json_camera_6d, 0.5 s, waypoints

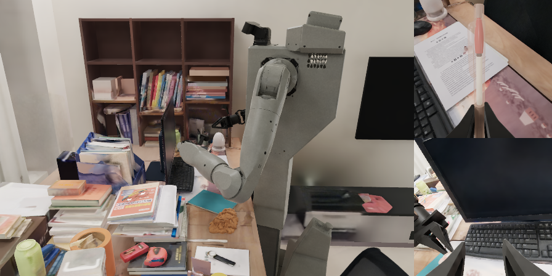R 44 -68 1769, -92 32 -23, -25 -1 97, 38. L -12 99 1669, 44 24 87, 80 33 -50, 9. Camera 849, 0 -94 -34
{"right": {"position": [0.044, -0.068, 1.769], "rotation": [-0.307, -0.948, -0.088, -0.245, -0.011, 0.969], "gripper": 0.038}, "left": {"position": [-0.012, 0.099, 1.669], "rotation": [0.400, -0.915, 0.047, 0.804, 0.326, -0.497], "gripper": 0.009}}

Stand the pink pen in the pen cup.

{"right": {"position": [0.044, -0.067, 1.770], "rotation": [-0.308, -0.947, -0.088, -0.249, -0.009, 0.968], "gripper": 0.039}, "left": {"position": [-0.015, 0.031, 1.725], "rotation": [0.153, -0.982, -0.114, 0.924, 0.183, -0.337], "gripper": 0.000}}
